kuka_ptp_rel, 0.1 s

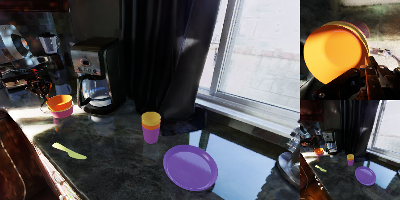R joints 28 22 26 -106 -27 123 23, 422 468 94, 16 -13 -98, -68 70 -21, 2. Camera 209 -399 480, 68 56 -47, 64 -77 1

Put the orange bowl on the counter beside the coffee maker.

PTP_REL {A1 0.09, A2 -0.24, A3 -0.07, A4 0.15, A5 0.22, A6 -0.31, A7 -0.19}
GRIP(0.0)
